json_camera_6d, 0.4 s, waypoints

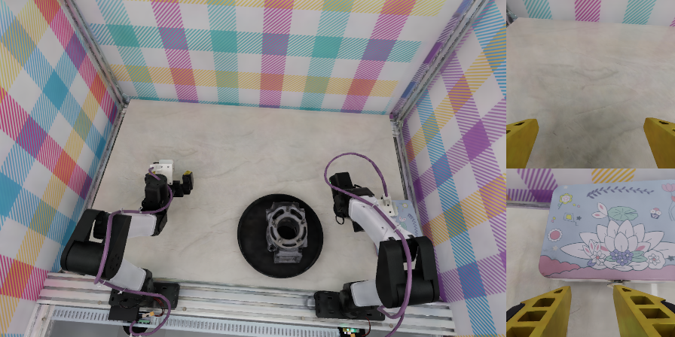R 378 153 959, 70 24 67, 9 90 -42, 35. L -276 19 1045, 2 -55 83, 100 0 -2, 93. Camera 1000, 1 -48 -88
{"right": {"position": [0.378, 0.153, 0.959], "rotation": [0.707, -0.360, -0.609, 0.095, 0.901, -0.423], "gripper": 0.035}, "left": {"position": [-0.276, 0.019, 1.045], "rotation": [-0.011, -0.832, -0.555, 1.000, 0.002, -0.022], "gripper": 0.093}}

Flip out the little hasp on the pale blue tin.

{"right": {"position": [0.385, 0.163, 0.948], "rotation": [0.654, -0.422, -0.628, 0.094, 0.869, -0.486], "gripper": 0.034}, "left": {"position": [-0.276, 0.019, 1.045], "rotation": [-0.011, -0.832, -0.555, 1.000, 0.002, -0.022], "gripper": 0.093}}
